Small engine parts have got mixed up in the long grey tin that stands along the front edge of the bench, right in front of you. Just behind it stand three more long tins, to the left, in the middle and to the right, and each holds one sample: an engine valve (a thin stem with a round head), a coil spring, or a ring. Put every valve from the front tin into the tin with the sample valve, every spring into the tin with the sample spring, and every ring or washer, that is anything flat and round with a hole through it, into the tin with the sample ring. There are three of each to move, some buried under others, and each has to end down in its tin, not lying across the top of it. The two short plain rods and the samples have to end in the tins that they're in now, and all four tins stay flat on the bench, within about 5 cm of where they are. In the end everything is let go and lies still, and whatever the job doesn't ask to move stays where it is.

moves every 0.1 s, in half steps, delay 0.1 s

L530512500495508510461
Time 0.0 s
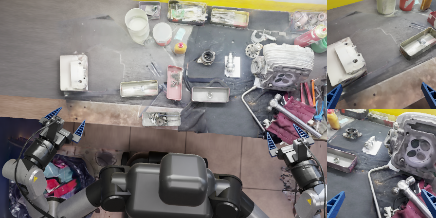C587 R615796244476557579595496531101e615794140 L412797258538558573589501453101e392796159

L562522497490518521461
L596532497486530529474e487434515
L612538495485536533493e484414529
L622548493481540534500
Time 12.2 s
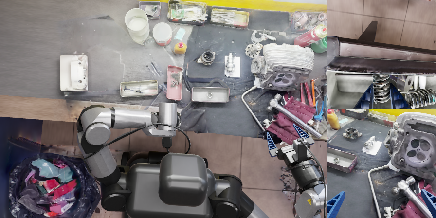C587 R615796244476557579595496531101e615794140 L503843254499600500400499491020e445746247

L502460504
L502456504
L504452502
L504468504
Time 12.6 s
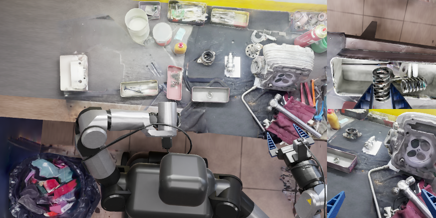C587 R615796244476557579595496531101e615794140 L503834253499600499400499491020e443744245

L504488504
hold
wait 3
L506494530504502496490
L513492559505502492490
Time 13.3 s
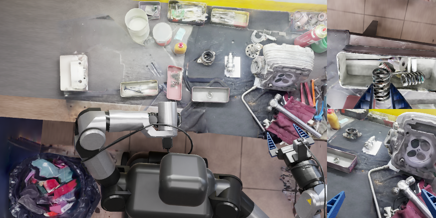C587 R615796244476557579595496531101e615794140 L504832256501600501400501492020e443744245

L517492593507502489490
L521492613509504487490
L523494623511504487490
L526494626511504487490
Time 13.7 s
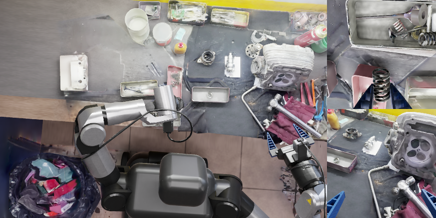C587 R615796244476557579595496531101e615794140 L509830278510599508401510496020e443748248

L526494626511504487490
L526492624511504487490
L524510598509504489490
L518530575505502492490
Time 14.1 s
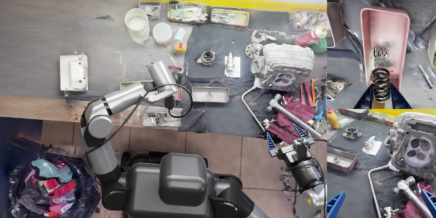C587 R615796244476557579595496531101e615794140 L513829302519597515402519501020e447755253

L509552537
L503564512
L500556498
L500542498
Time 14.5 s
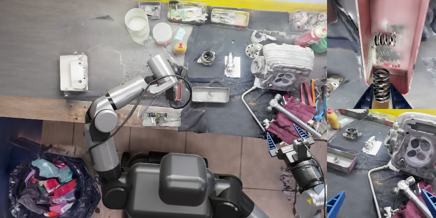C587 R615796244476557579595496531101e615794140 L515838307521597516402521502020e449760255

L500520500500502500514
L500510498500502500510
L500502498500500500508
hold
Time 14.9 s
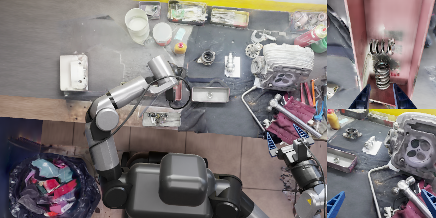C587 R615796244476557579595496531101e615794140 L515841307521597515402521502029e449762256

hold
hold
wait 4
L498478500
L496458498
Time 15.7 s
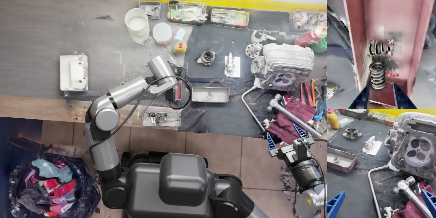C587 R615796244476557579595496531101e615794140 L514841307520597515402520502029e448761255

L493432490
L488422481
L474452444496500506519
L459490411491498513519
